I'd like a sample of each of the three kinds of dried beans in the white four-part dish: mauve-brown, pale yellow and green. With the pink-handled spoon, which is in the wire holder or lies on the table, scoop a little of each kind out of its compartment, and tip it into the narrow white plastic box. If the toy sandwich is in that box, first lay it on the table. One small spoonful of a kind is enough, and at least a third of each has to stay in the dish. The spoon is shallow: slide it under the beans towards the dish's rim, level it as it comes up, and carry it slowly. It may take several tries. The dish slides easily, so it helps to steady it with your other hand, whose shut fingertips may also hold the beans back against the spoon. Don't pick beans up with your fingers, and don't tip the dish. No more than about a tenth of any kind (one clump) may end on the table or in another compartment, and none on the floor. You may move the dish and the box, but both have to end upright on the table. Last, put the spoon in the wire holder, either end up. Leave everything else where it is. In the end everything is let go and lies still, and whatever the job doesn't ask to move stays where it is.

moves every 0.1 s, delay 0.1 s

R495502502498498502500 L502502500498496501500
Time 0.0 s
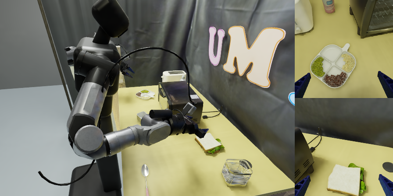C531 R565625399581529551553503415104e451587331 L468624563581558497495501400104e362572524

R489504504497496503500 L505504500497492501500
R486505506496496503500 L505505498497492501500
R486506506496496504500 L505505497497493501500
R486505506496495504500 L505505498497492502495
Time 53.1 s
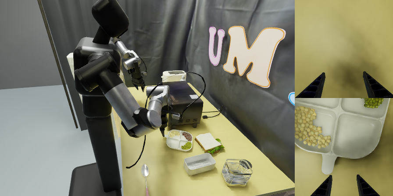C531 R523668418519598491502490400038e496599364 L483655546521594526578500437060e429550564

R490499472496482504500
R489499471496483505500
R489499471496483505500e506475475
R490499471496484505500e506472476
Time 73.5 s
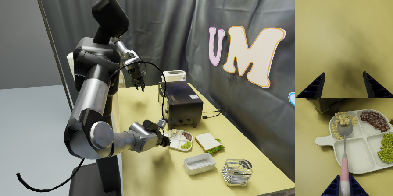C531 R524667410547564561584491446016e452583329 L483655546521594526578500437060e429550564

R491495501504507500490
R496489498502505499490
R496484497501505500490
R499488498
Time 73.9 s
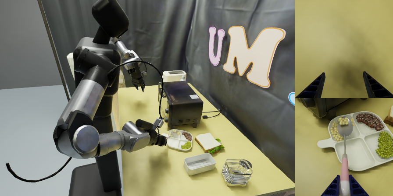C531 R522664409551562559580492440016e444585330 L483655546521594526578500437060e429550564

R500495501
R500498501
hold
hold
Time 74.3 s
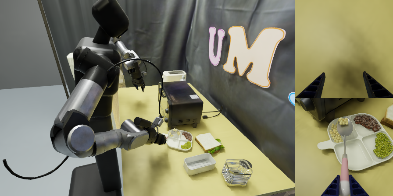C531 R522663409552562559579492439016e441585330 L483655546521594526578500437060e429550564

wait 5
R500501497501501499490
R501503494501502498490
R500504489500503498490
R501501487500504499490
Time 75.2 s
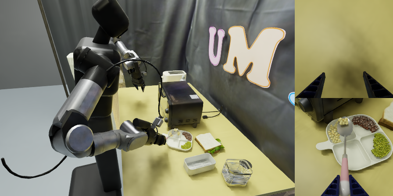C531 R522663407555560558577491437016e439584330 L483655546521594526578500437060e429550564

R502500483500505500490
R503499481500506500490
R503499479500507500490
R504499479500507500490
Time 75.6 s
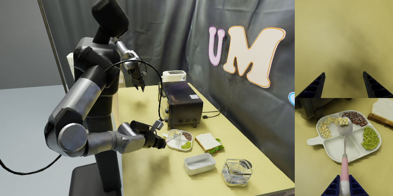C531 R523662399560560553571491430016e435582330 L483655546521594526578500437060e429550564

R504499479500507500490
R504499479500507500490
R504499479500507500490
R504498480500507500490
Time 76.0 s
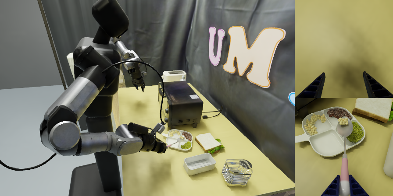C531 R525661392564560548565491424016e431581331 L483655546521594526578500437060e429550564

R504499480500507500490
R504499480500507500490
R504499480500507500490
R505499480500507500490
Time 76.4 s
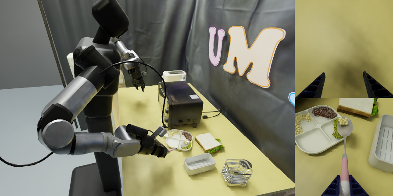C531 R527660384569560541557491418016e428580332 L483655546521594526578500437060e429550564

R505499479499507500490
R505499479499507500490
R505499480500507500490
R505499480500507501490
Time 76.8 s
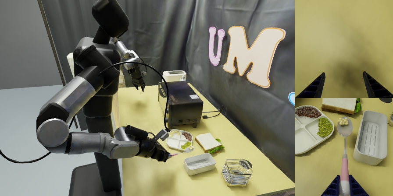C531 R529659376573559534548491413016e425581334 L483655546521594526578500437060e429550564

R503500488500505501490
R503499490500504500490
R503499489500504500490
R504499488499504500490
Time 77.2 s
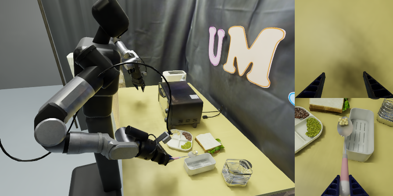C531 R531659372575560529542491410016e423582335 L483655546521594526578500437060e429550564

R502501492
R502500494500502500490
R503500493500503500490
R503500492
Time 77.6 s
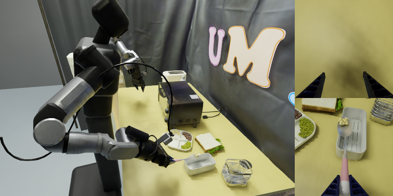C531 R531659368576560526538491408016e422583336 L483655546521594526578500437060e429550564

R503500492500502500490
R503499492500503500490
R502500495
R501500498
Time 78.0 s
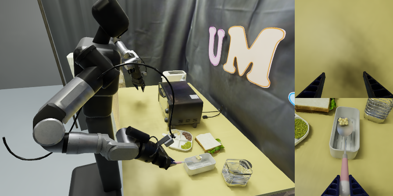C531 R532659366576560524536491407016e423583336 L483655546521594526578500437060e429550564

hold
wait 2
R513499499498498506490
R525498499496496513490
R533491501494495514490
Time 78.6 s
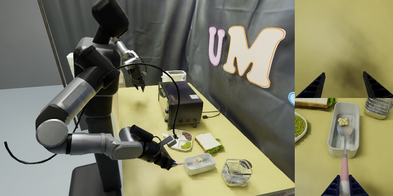C531 R537659366569568524539493408016e431582333 L483655546521594526578500437060e429550564

R530491502494495515490
R523487503493497515490
R515484503492499516490
R513482506493499516490
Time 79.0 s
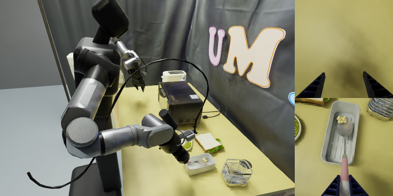C531 R545654367549585519544494410016e457578327 L483655546521594526578500437060e429550564

R515482506492499516490
R516484506492499516490
R517484506492499516490
R513472503494499513490
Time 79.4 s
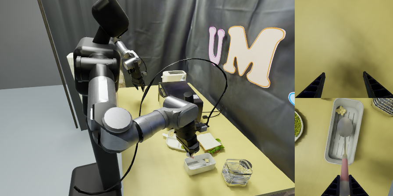C531 R551646370524597508547496412015e481572330 L483655546521594526578500437060e429550564

R508459501495498509490
R499466508498502505490
R491478519500506502490
R484494526502509500490
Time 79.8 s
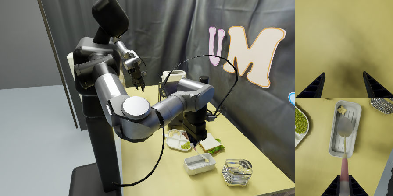C531 R550635373517598504542497410015e490569334 L483655546521594526578500437060e429550564

R483504530503510498490e499501500
R482509528503510499490e499501500
R483508528502510499490
R483507531503511498490
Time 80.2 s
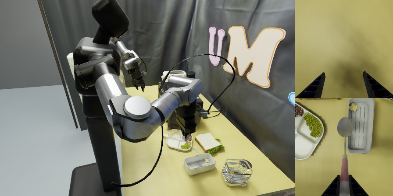C531 R542637387521598506523501403015e491571335 L483655546521594526578500437060e429550564

R483507530503510498490
R483508529503510499490
R483508531503510499490e507508509
R484507530503510498490e509506510
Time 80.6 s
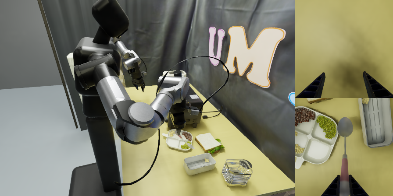C531 R536641399524597506505505400015e493577340 L483655546521594526578500437060e429550564

R486506530503510498490
R485507531503510499490
R486506528503509499490
R490504517501505499490e509499508
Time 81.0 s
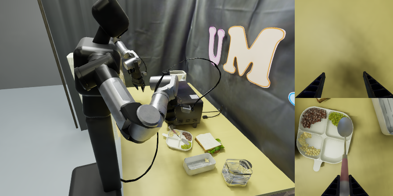C531 R531643409527596506491509401015e495581344 L483655546521594526578500437060e429550564

R493503514501504499490e511494506
R495503514501504499490
R493503515501504499490
R494502511501504499490
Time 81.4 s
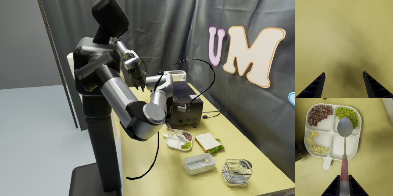C531 R529644415529595506484511402015e499582348 L483655546521594526578500437060e429550564

R495502510501502500490e509493504
R497502507500502500490e510489503
R498501506500502499490
R497502506501502499490
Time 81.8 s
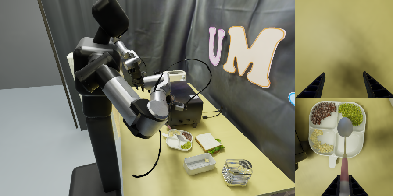C531 R527645419530595506479513403015e501581351 L483655546521594526578500437060e429550564

R497502506500502500490
R497502505e508492504
R499501503e507489501
hold
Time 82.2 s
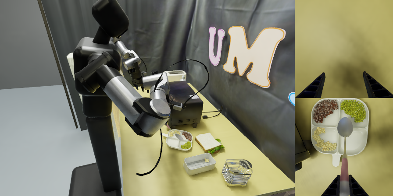C531 R526645421530595506478513403015e503581352 L483655546521594526578500437060e429550564

hold
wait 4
R503505499501502501490
R506509499501503502490
R506510498501502502490
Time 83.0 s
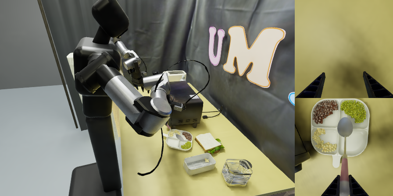C531 R527647420529596505476513404015e503580352 L483655546521594526578500437060e429550564

R505508500501502501490
R503506499e502495499
R502506500e503495499
R502507499500500501490
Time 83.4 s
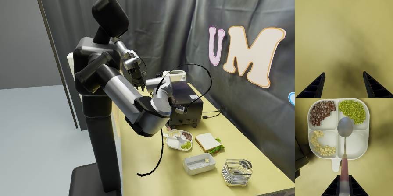C531 R529650420528596506474514405015e503580352 L483655546521594526578500437060e429550564

R501508500
R500506499
R500503500
hold
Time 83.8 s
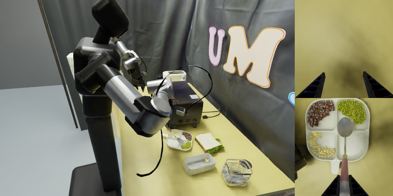C531 R529652420527596506473514405015e503580352 L483655546521594526578500437060e429550564

hold
hold
hold
R497508501497500494490
R496515502494500487490
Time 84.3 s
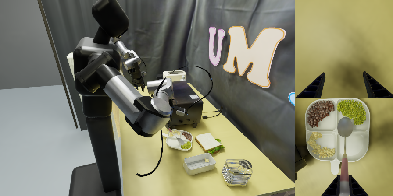C531 R531653420532595504473513405015e503582353 L483655546521594526578500437060e429550564

R491515502495498490490
R495512500496499493490
R500509498496500493490
R501509498497500494490
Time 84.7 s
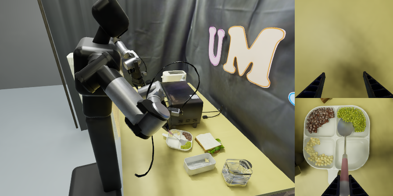C531 R529658421545589499476511404015e502587357 L483655546521594526578500437060e429550564

R499510497495498493490e503504509
R496510497492497492490e504506514
R493510497491494491490
R492511495491492490490
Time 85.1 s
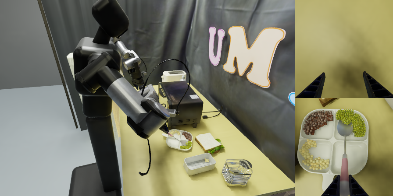C531 R529662420557582493482505402015e501591361 L483655546521594526578500437060e429550564

R490512491491490489490
R488512489492489489490
R487511486494489490490
R488509486495489491490
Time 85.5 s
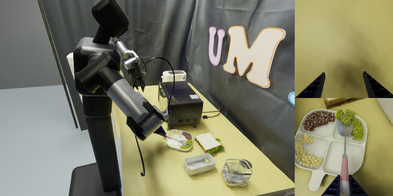C531 R525666416571570496497497400015e499595362 L483655546521594526578500437060e429550564

R493506490497493495490
R494500492498494497490
R496495492499494496490
R493497492500494498490e489498483
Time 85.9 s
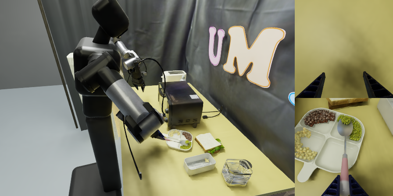C531 R523666412577564502509493401015e496594357 L483655546521594526578500437060e429550564

R493491495500495499490e488498483
R491486496500497500490
R495489500
R498497500
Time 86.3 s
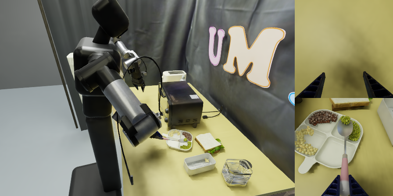C531 R520662411577564506513493401015e494593353 L483655546521594526578500437060e429550564

hold
hold
R501499494500499500490
R503498489500498500490
R504500485499499497490
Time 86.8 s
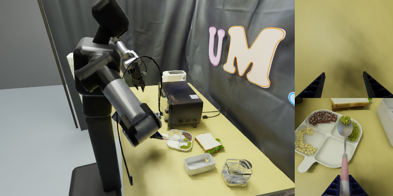C531 R521662409576564506514493401015e493592351 L483655546521594526578500437060e429550564

R504503484498500494490e487500488
R504503477498500497490e485494481
R507500472
R510495473500501499490
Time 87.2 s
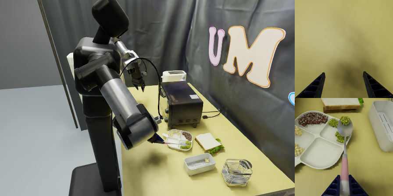C531 R524662399580560505514490401015e490586343 L483655546521594526578500437060e429550564

R509495474501501499490
R507496474
R508497473500501499490
R508497474e491481484
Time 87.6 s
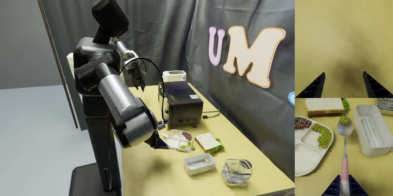C531 R528661388580559505513491401015e488576336 L483655546521594526578500437060e429550564

R508497472499501499490e490480485
R509496472500502500490
R509496475
R509495482499501505490
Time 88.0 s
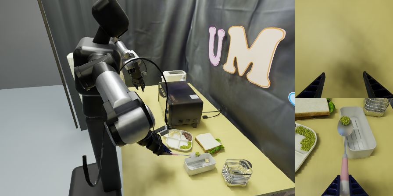C531 R530660377579561503511491401015e487566331 L483655546521594526578500437060e429550564

R508495489499501510490
R510491500501500513490
R511491503501499515490
R513486505500499515490
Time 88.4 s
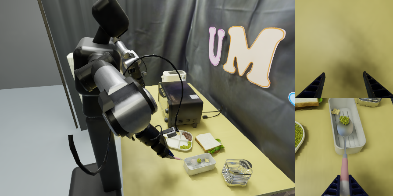C531 R533659375563578502513492401015e488553330 L483655546521594526578500437060e429550564

R514482504500500515490
R516480505500500515490
R518480503499500514490
R521480503499500514490
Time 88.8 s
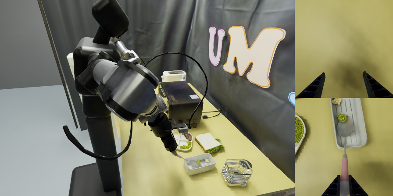C531 R536652376541591500515494401015e491543332 L483655546521594526578500437060e429550564

R521481503499500514490
R522479502500501513490
R520478501499501513490
R514466502499501509490
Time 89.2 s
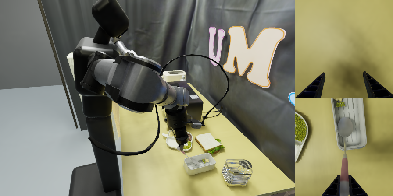C531 R541644376520598499516496401014e494539335 L483655546521594526578500437060e429550564

R507455505500501506490
R501471518501503502490
R498491531501505499490
R492501531e513513508
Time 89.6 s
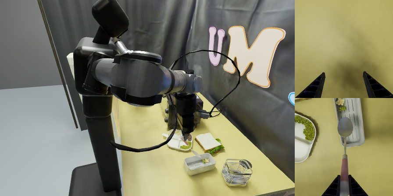C531 R541635384517599498511497401014e498540338 L483655546521594526578500437060e429550564

R494502530501502500490e513514509
R493505532502504500490
R492506535502503500490
R496503522
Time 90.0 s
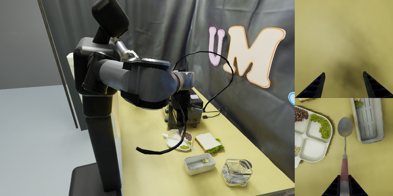C531 R539637397516599500506499400014e504544343 L483655546521594526578500437060e429550564

R496503522501501499490
R495504529501504499490
R491505536501503500490
R495503520
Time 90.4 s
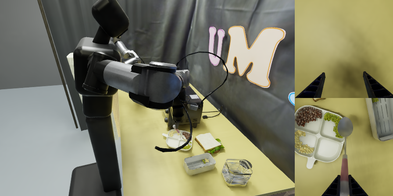C531 R536639408517599500501500400014e509548349 L483655546521594526578500437060e429550564

R495503520501502499490
R494505528501504499490
R492505533502502500490
R497503520e507513514
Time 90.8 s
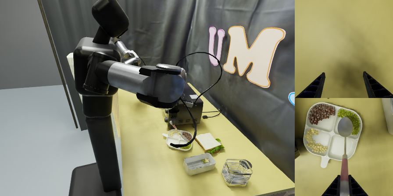C531 R534641419518598501497502400014e514553356 L483655546521594526578500437060e429550564

R498503516500502499490e506513512
R497503517500503500490
R497502517501502500490
R499501513
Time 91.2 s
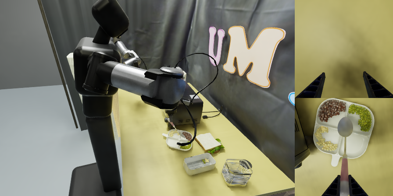C531 R533642425518598501494503400014e516556361 L483655546521594526578500437060e429550564

R499501510
R499501508500501500490
R500501507
R499501506500501500490
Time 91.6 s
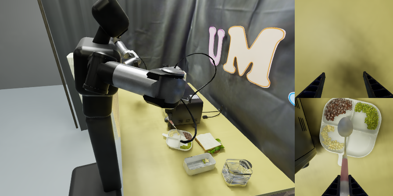C531 R532642429518598502493503400014e517558365 L483655546521594526578500437060e429550564

R499501506
R499501507500501499490
R501500504
hold
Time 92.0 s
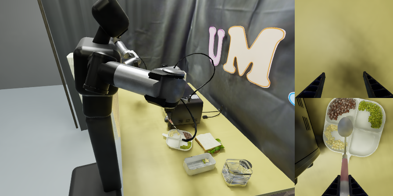C531 R532643431519598502492503400014e518558366 L483655546521594526578500437060e429550564

hold
hold
R495505487500498494490
R489509474501495488490
R484510478501494492490
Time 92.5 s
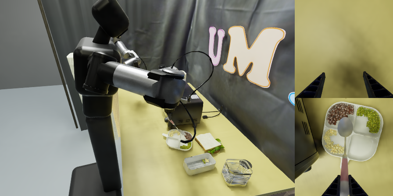C531 R531644425529596503495505400014e516559362 L483655546521594526578500437060e429550564

R485510479501494492490
R488512474501494488490
R484512478500495492490
R486511478500495492490
